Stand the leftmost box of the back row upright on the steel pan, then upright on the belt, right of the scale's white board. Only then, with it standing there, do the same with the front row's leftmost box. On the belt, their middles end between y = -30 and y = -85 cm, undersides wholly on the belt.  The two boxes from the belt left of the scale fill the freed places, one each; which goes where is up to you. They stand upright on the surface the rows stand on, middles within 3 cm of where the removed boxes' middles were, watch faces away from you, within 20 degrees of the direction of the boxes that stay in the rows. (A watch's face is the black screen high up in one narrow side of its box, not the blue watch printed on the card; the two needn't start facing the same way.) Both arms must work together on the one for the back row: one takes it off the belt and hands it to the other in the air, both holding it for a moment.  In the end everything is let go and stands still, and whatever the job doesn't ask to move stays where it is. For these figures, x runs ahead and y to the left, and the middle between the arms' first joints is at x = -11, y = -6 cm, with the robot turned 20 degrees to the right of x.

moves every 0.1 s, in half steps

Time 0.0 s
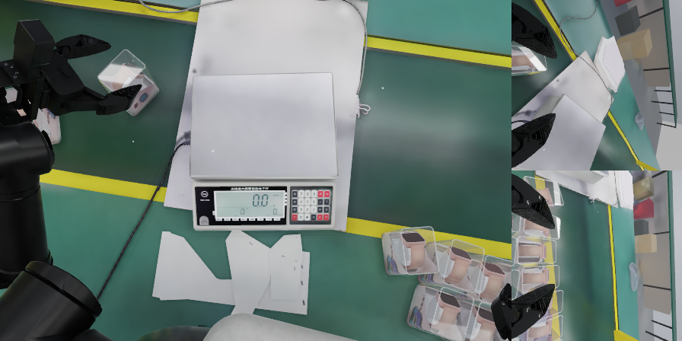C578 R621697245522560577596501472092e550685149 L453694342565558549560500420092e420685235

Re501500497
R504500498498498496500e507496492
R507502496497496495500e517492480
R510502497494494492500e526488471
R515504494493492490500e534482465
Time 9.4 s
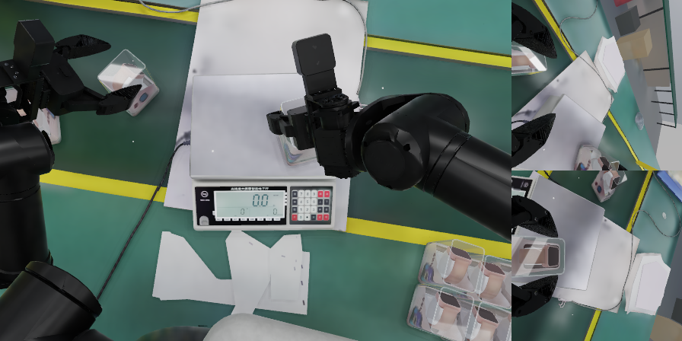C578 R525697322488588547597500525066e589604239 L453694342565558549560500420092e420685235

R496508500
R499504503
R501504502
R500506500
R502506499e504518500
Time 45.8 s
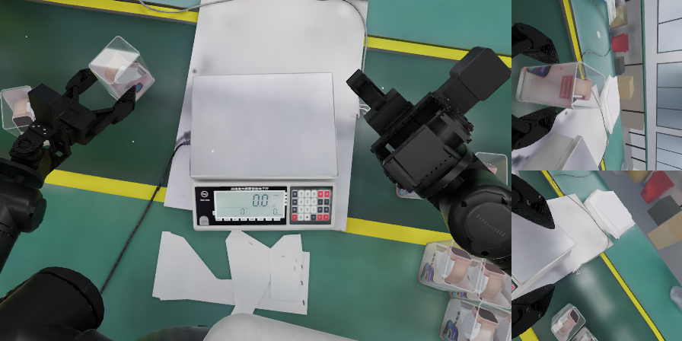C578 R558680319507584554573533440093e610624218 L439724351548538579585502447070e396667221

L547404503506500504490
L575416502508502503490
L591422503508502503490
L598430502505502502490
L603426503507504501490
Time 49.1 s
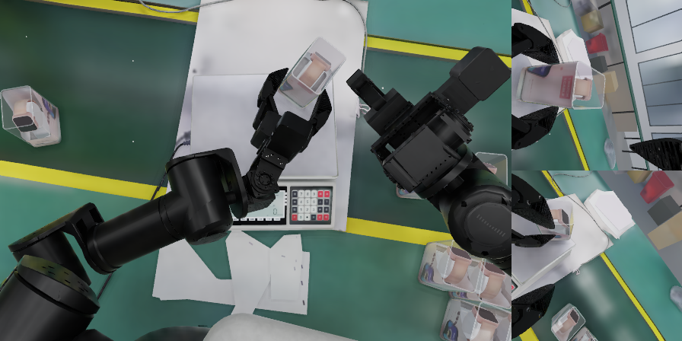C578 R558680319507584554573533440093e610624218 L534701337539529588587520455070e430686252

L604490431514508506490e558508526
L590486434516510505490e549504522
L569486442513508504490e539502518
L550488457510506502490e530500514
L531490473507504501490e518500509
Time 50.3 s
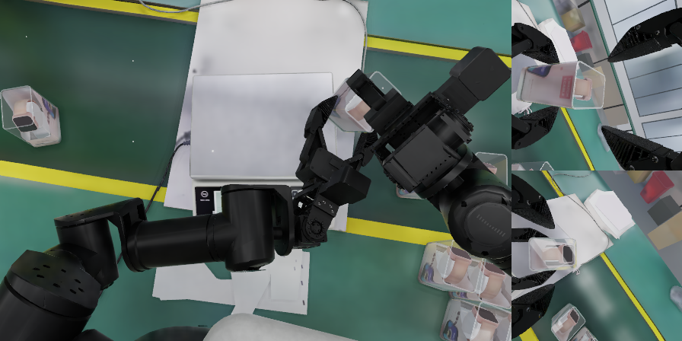C578 R558680319507584554573533440093e610624218 L552698324542519588583530453070e441687257

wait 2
L505486493
L509470486
L514458484
L512458485
L507474492
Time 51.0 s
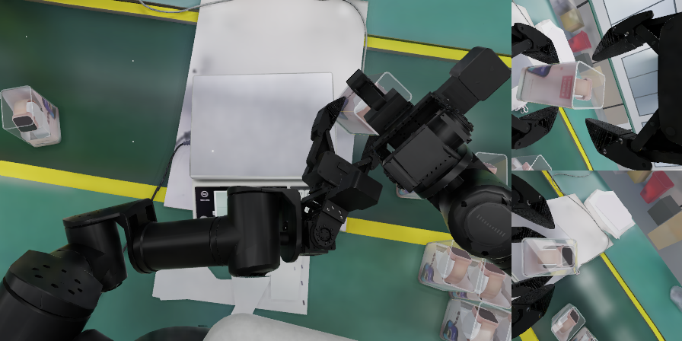C578 R558680319507584554573533440093e610624218 L554691320543519588583530453070e444687257

L504490498
hold
hold
R500500500500500500460
R500500500500500500460
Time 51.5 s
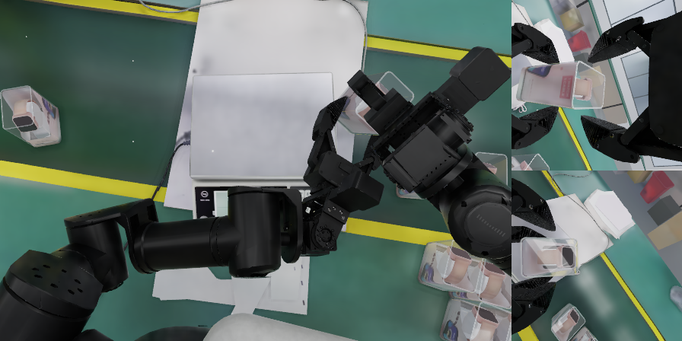C578 R558680319507584554573533440087e610624218 L555691320543519588583530453070e445687257

R500500500500500500460
R498500501500500500460
R498500501500500500460
R498500501500500500460
R498500501500500500460
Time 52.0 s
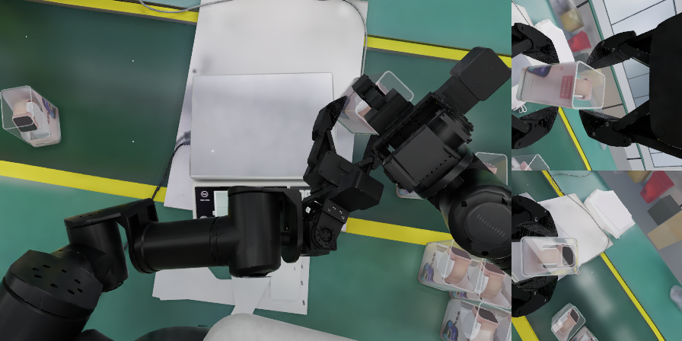C578 R558680319507584554573532440067e610624218 L554691320542519588583530454070e445687257

hold
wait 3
L500498500500500500523
L499498498500500500523
L489484479500500500521
L479474459500500500510
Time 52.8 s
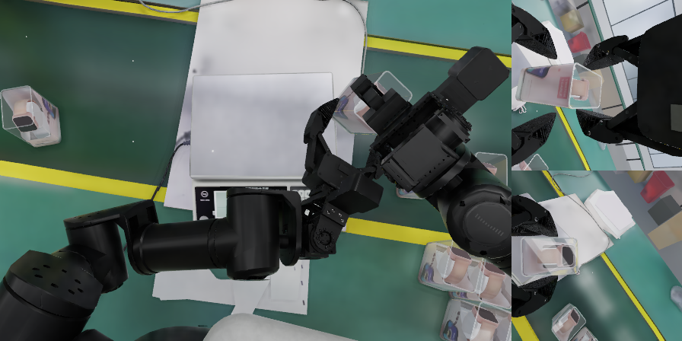C578 R558680319507584554573532440067e610624218 L553688318542519589584529454092e444687256

L472460436
L465454423
L479470450
L495492482
L497504499
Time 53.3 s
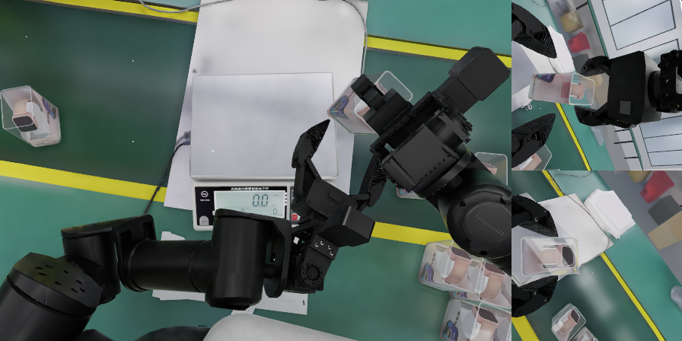C578 R558680319507584554573532440067e610624218 L548681307543519588584529453093e442688252

L497504499
L497504499
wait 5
L495504503497500499500e498500496
L482516514492496497500e487502484
L462530526485490492500e474504466
L439544538480484488500e458502449
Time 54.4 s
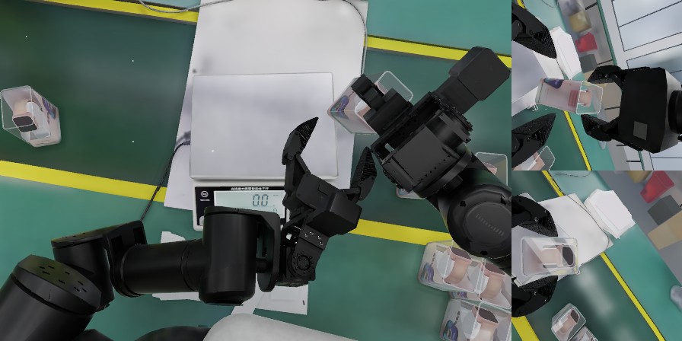C578 R558680319507584554573532440067e610624218 L543685311540524588586522455093e437688247

L413556549479480486500e445498436
L388564558480476488500e432492425
L362566560481474489500e427484418
L340560557486474491500e422472414
L325550554493474495500e419462413
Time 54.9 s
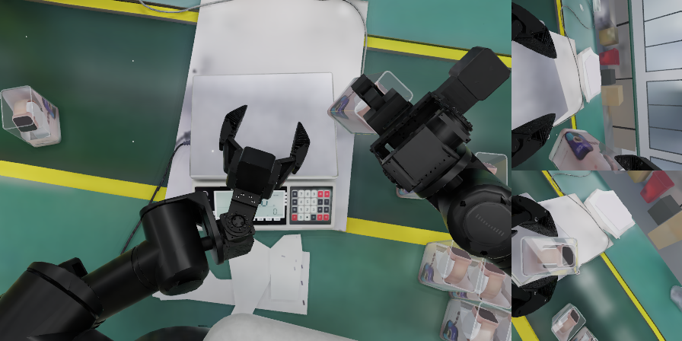C578 R558680319507584554573532440067e610624218 L512700324526534590595505471093e421684228

L318536544499474498500e421452417
L321518536504478503500e428444425
L334504527505484506500e434440433
L354492519508488507500e442440444
L382484511509492509500e453446457
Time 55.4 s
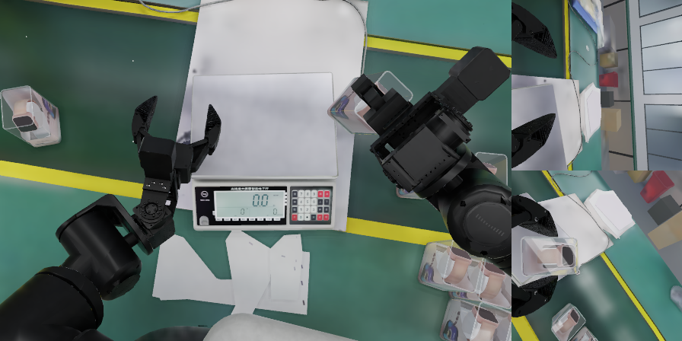C578 R558680319507584554573532440067e610624218 L473702332512530595599508485093e404672211

L414484508506496508500e466458468
L449486506505498504500e481474481
L479494502e492490493
L496498500
hold
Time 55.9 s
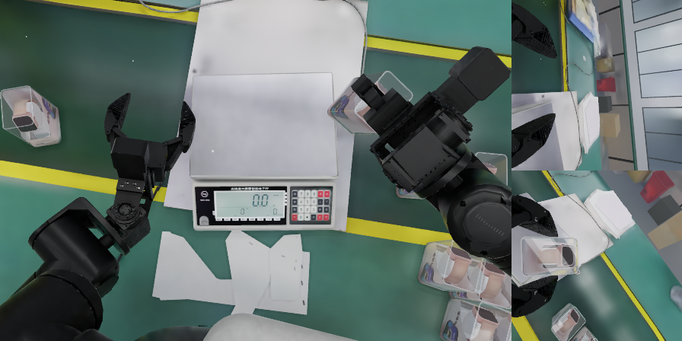C578 R558680319507584554573532440067e610624218 L464700332510528595598511487093e400665207

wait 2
L488512499497500499500e495494498
L448544495491496496500e485476488
L387582490483488493500e471454474
L325596484478480493500e461434468
L276580480483474493500e459420467
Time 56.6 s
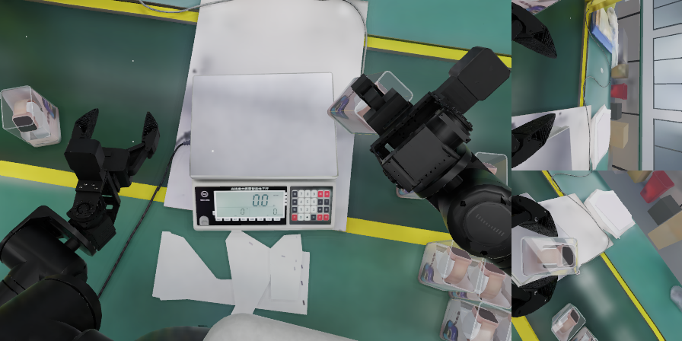C578 R558680319507584554573532440067e610624218 L445712331506537593600502493093e395658203

L244548479489468497500e460414471
L243514477496466502500e466418477
L283484481503472505500e474432484
L359480484503484505500e485456492
L440490493502494504500e494480496
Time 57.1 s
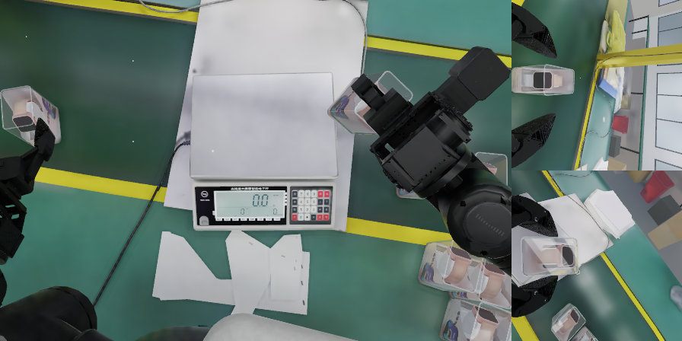C578 R558680319507584554573532440067e610624218 L390715326485539591599500517093e388640198

L486498498
hold
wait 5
R519500493497498499490
R536500484496494497490
R556498473495494496490
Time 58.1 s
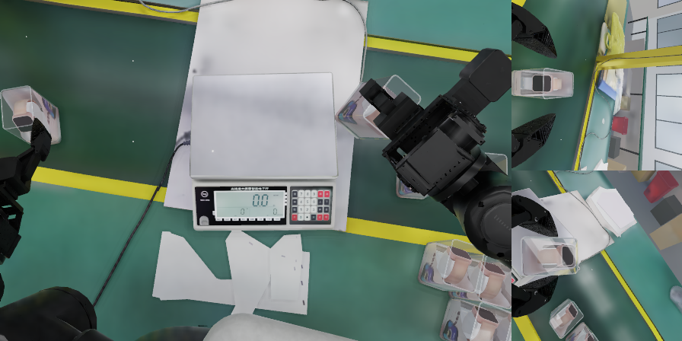C578 R563680316506585552575530442067e613623214 L390715326484539591599500517093e388640198

R560500464493492495490
R559500465493492495490
R539506453495492494490
R519514436493492495490
R505520435491490496490e517486460
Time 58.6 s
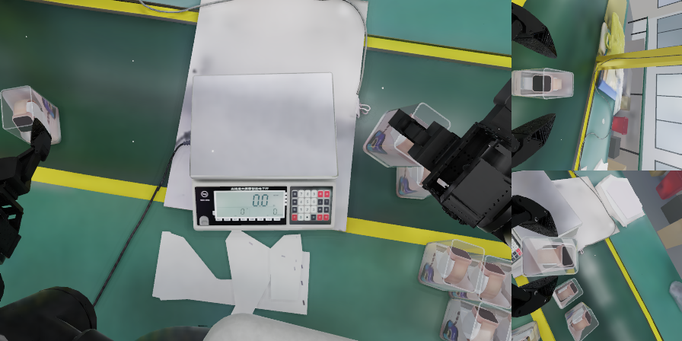C578 R573682304506588547581523446067e619620203 L390715326484539591599500517093e388640198

R497518437493490495490e515486463
R492518432493490495490
R487522426493490495490
R491516453495494496490
R491520451494494496490
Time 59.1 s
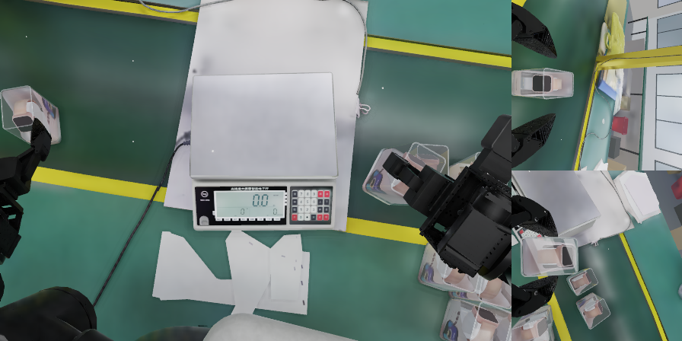C578 R571686289507590544586517452067e621619195 L390715326484539591599500517093e388640198

R490522437494492496490
R487526426491490496490
R490518449494494496490e505490479
R499530458494492496490e503492480
R508540451493490495490
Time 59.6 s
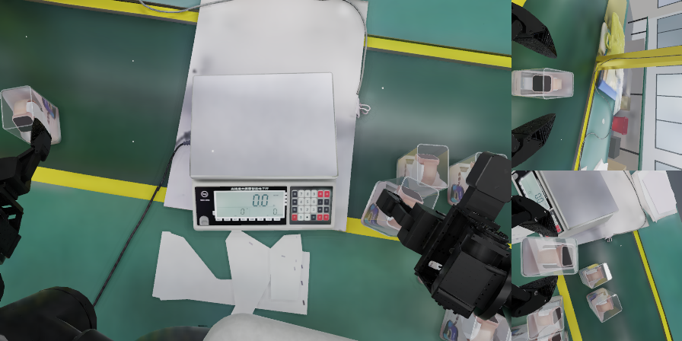C578 R570691276508591540590511458067e623618188 L390715326484539591599500517093e388640198

R508548446491492496490
R511556456491492496490
R519564463491490496490
R525568465491492496490
R519546475492496497490
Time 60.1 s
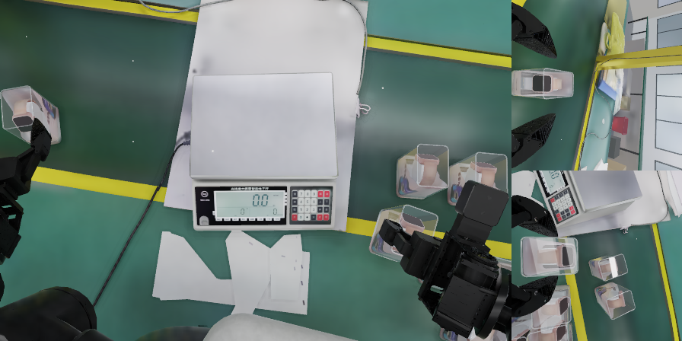C578 R574705267509593535594505465067e623621182 L390715326484539591599500517093e388640198

R515548477492496497490
R520558478494494496490
R521564471492494497490
R515548477495496498490
R510540484
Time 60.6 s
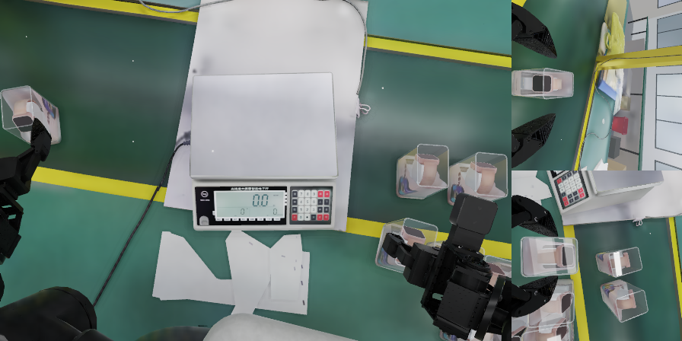C578 R578716263509594532595501470067e623624181 L390715326484539591599500517093e388640198

R507538487
R508534489
R507528492
R505522493
R504520494497500499490
